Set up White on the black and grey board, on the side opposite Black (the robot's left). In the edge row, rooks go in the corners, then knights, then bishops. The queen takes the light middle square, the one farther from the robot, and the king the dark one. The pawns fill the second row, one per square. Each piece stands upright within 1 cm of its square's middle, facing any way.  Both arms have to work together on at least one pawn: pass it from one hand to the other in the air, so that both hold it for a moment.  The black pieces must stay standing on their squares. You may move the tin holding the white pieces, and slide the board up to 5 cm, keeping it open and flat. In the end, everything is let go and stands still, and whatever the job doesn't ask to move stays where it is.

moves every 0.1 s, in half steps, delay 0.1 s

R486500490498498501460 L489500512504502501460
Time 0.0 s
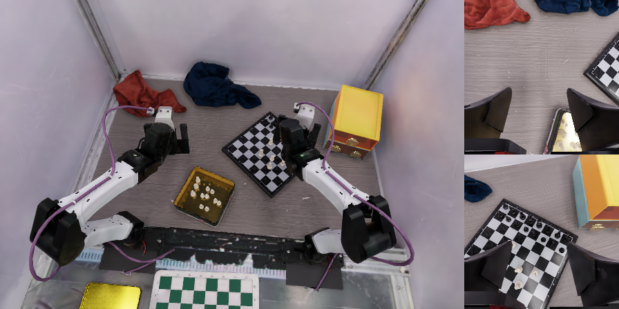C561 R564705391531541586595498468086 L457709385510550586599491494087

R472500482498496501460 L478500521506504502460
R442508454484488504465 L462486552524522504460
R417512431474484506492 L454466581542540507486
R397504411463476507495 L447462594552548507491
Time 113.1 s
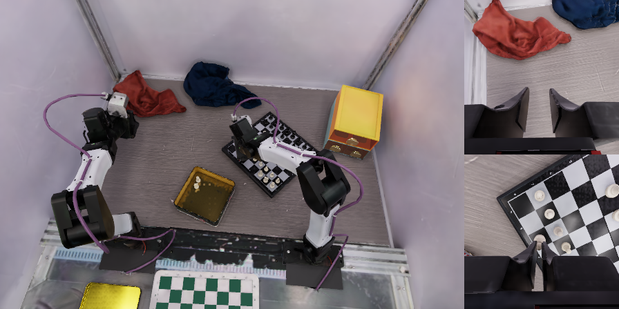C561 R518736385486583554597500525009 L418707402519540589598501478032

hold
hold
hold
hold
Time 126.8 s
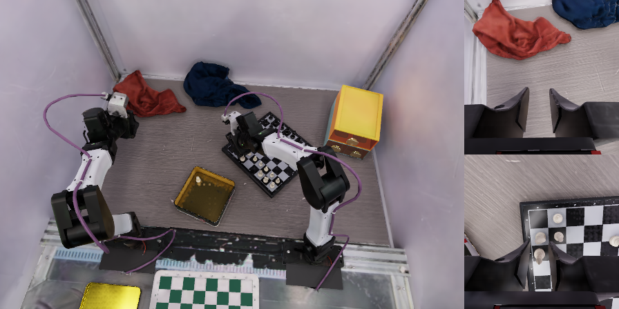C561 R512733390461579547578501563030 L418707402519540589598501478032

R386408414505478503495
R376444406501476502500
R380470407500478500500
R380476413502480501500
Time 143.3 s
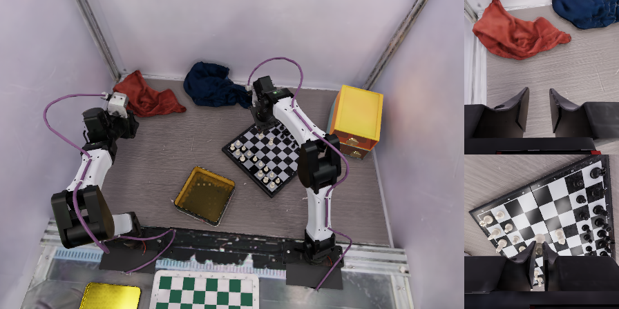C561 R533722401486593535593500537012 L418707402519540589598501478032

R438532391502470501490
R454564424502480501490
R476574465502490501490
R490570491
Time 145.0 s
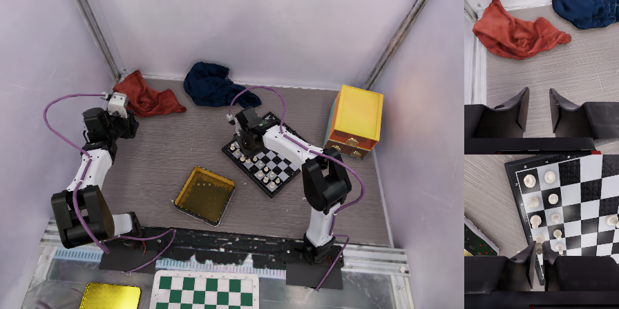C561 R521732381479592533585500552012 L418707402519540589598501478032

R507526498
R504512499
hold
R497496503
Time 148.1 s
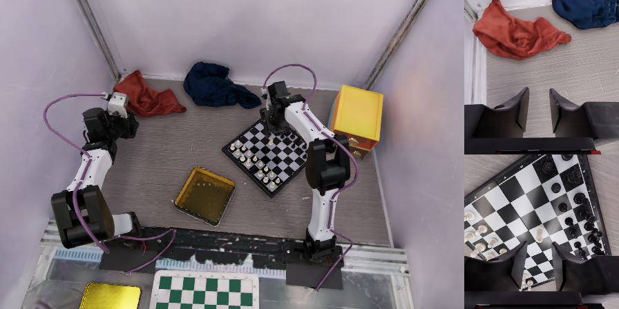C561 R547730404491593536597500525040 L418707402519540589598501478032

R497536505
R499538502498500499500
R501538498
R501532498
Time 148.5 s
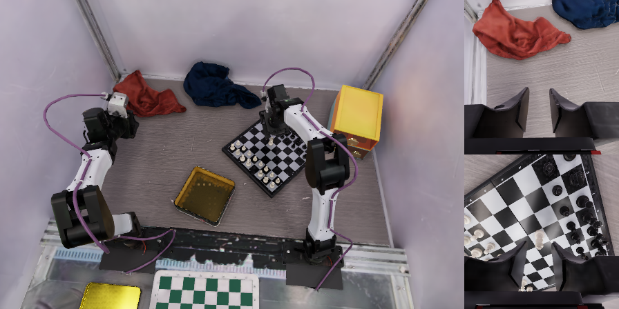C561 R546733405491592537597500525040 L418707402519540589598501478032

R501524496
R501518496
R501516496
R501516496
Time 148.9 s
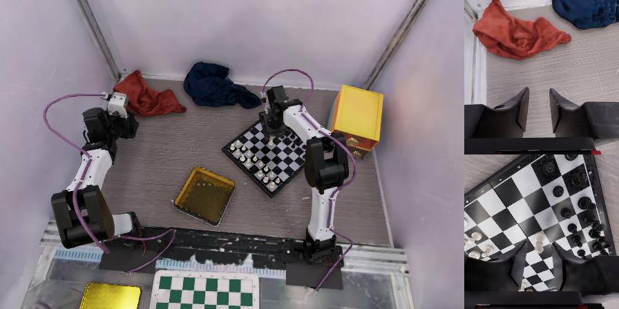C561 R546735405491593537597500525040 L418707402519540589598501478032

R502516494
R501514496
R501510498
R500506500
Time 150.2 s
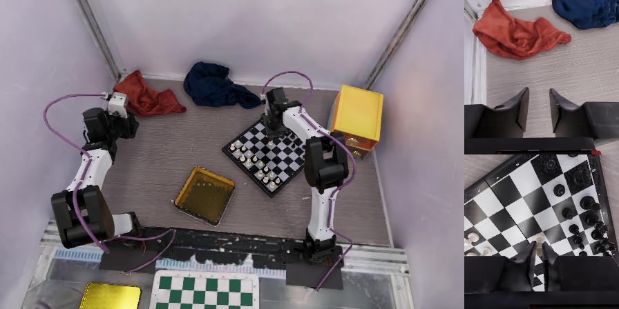C561 R546737404491593536597500525012 L418707402519540589598501478032

R500500500500500500489
R501482498
R501466498
R491432479498494499490
R483398461496488499490
R454390432502476501490
R426390404510466503490
R408412377511460505490
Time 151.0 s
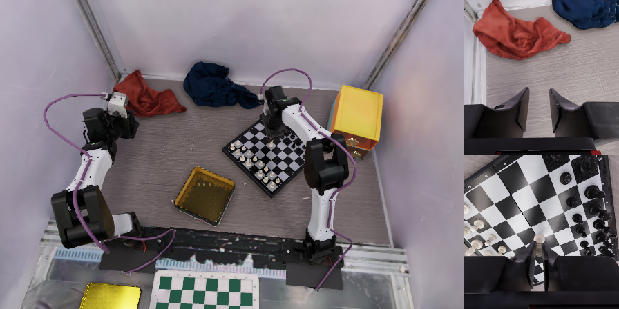C561 R544731399491594532595500530012 L418707402519540589598501478032

R404444361509458504490
R425492390505470505490
R444524421505480505490
R468534465505492505490
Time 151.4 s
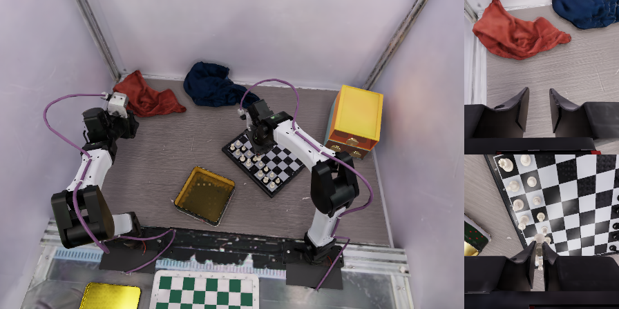C561 R530726378484594530587499549012 L418707402519540589598501478032

R482528491507498506490
R487510509510502509490
R488508513510502509490
R490506508507504506490
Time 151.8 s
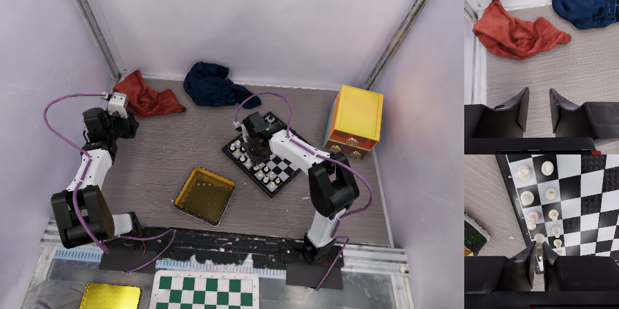C561 R529734374483594529585499552012 L418707402519540589598501478032

R490502506507504506490
R492498506505502505490
R493500504503502505490
R493498502
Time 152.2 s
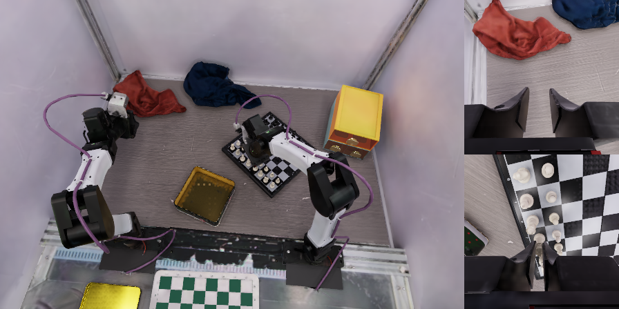C561 R528736374482594531585499552012 L418707402519540589598501478032

R493498502
R496500501
R496498501
R496496501
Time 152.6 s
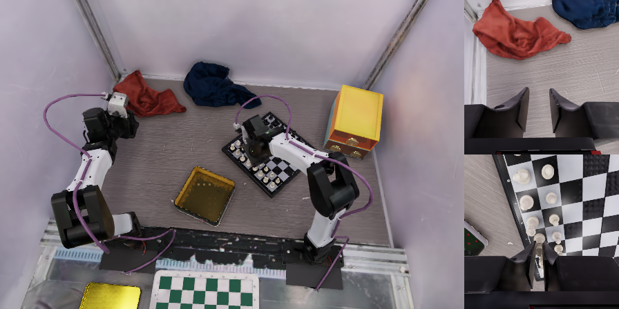C561 R528736375482593531585499552012 L418707402519540589598501478032

R496496499
R496496499
R496496499
R496496499
R496496499
R498496499
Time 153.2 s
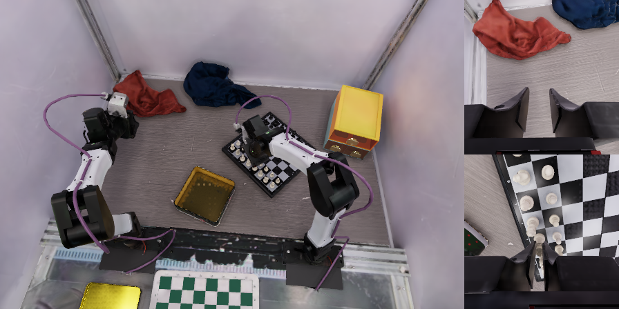C561 R528736375482593531586500551012 L418707402519540589598501478032

R498496499
R498496499
R500496500
R500496500
R500496500
hold
hold
hold
R500496500
R500496500
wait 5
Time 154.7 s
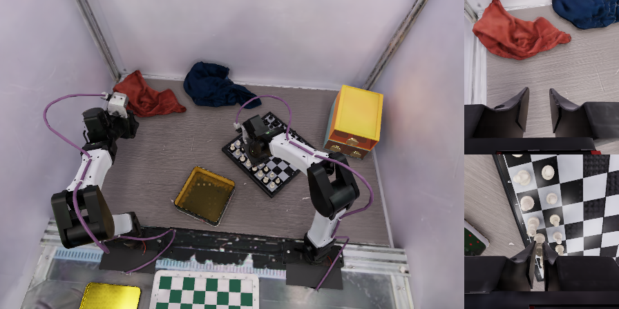C561 R528736375481593532586500551012 L418707402519540589598501478032

hold
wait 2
R500500500501500498517
R500500500501500498517
R500500500500500500516
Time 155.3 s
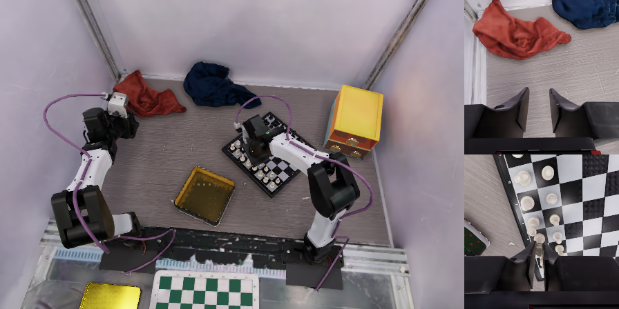C561 R528736375481593532586500551019 L418707402519540589598501478032

hold
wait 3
R498484499
R499470498
R505432489497500497500
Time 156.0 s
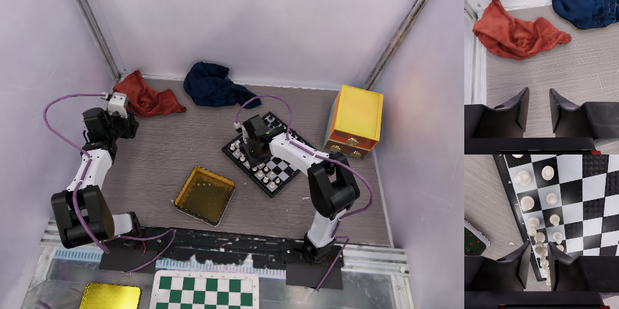C561 R528736375481593532586500551028 L418707402519540589598501478032

R508396484493500496500
R516364471499500498512
R527356451500500500512
R545400421498500499509
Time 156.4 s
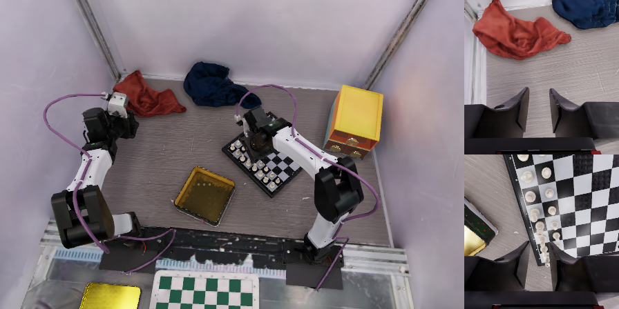C561 R529722373481593532586500551035 L418707402519540589598501478032

R552440410497500497500
R545480421495500497500
R541510430491500494500
R530518450489500493500
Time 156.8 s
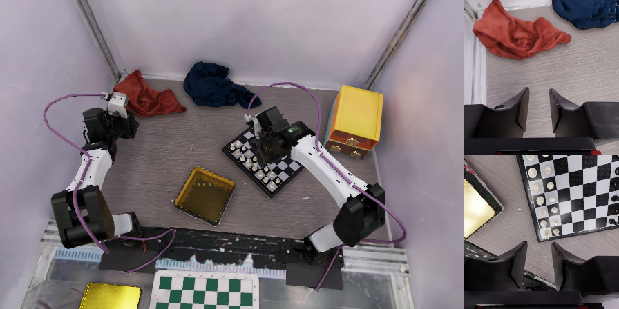C561 R535709362479591535586500551040 L418707402519540589598501478032

R520516464491500496500
R515510473495502497500
R512508476
R511508482
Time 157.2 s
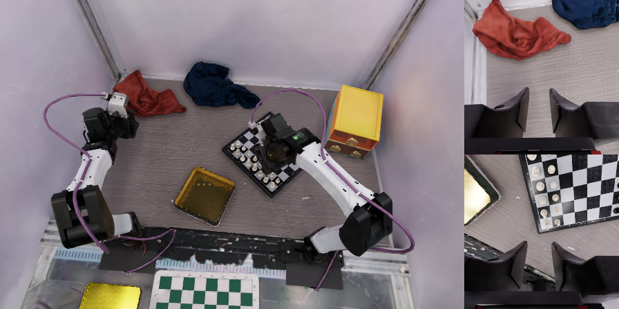C561 R538710357480592534586500551040 L418707402519540589598501478032

R507508489
R504508493495502497500
R503510495495502497500
R503510495495502497500
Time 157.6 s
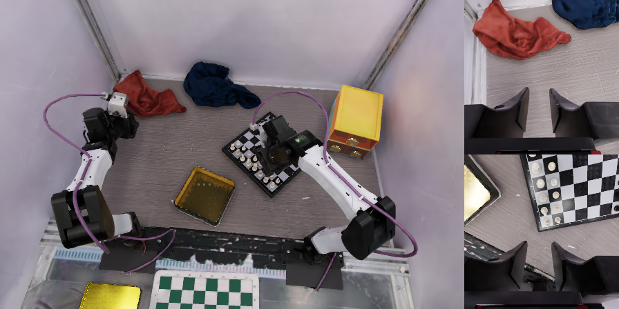C561 R539710356480592534586500551040 L418707402519540589598501478032

R503510495495500497500
R503508497
R502508499
R500506500
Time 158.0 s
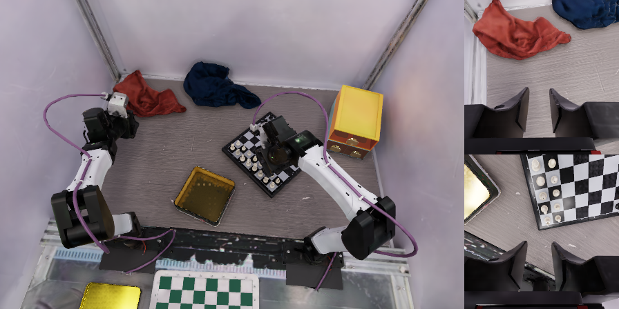C561 R539710355480592533586500551040 L418707402519540589598501478032

R499506502
R499504502
hold
hold
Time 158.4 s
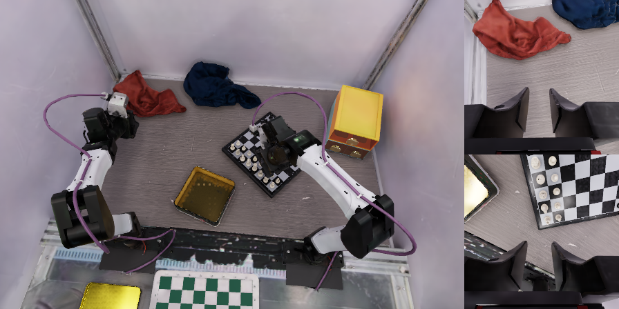C561 R539711355481593532586500551040 L418707402519540589598501478032

hold
hold
hold
hold
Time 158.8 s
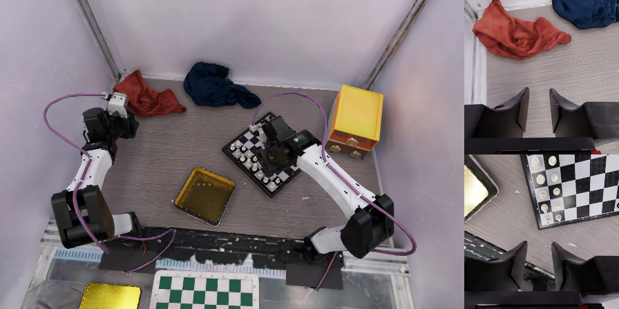C561 R539711355481593532586500551040 L418707402519540589598501478032

hold
hold
hold
hold
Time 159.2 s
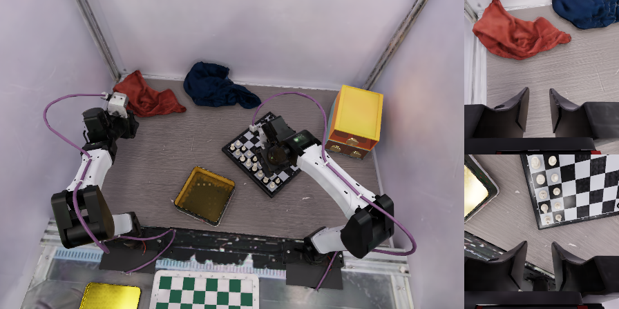C561 R539711355481593532586500551040 L418707402519540589598501478032

hold
hold
hold
hold
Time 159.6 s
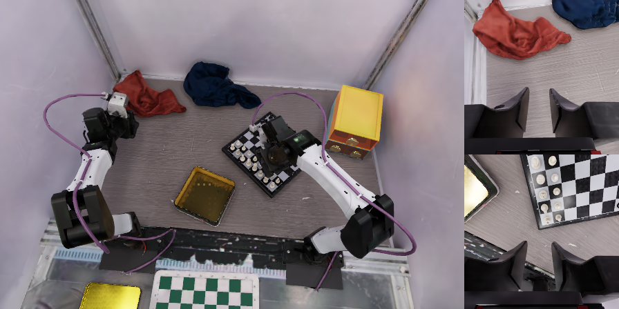C561 R539711355481593532586500551040 L418707402519540589598501478032

done
